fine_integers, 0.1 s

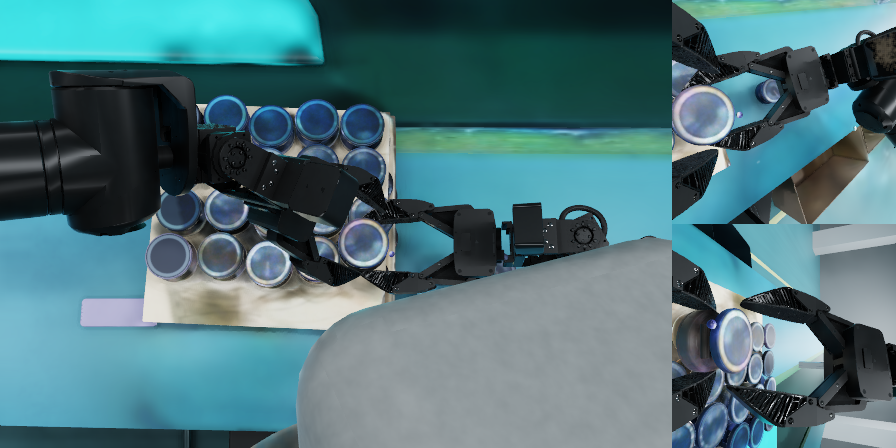R 263 33 180, 3 97 -24, 100 -2 1, 58. L 263 25 217, -21 -64 -73, -92 38 -6, 75. Camera 140 66 948, 19 0 -98, 0 -100 0
26282,3300,17951,-14057,-13809,-11051,5765,26340,2519,21693,13609,-20848,6074,7519

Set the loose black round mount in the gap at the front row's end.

26167,3283,17991,-14576,-13337,-11540,3998,26222,3128,20949,14089,-18088,7773,7596
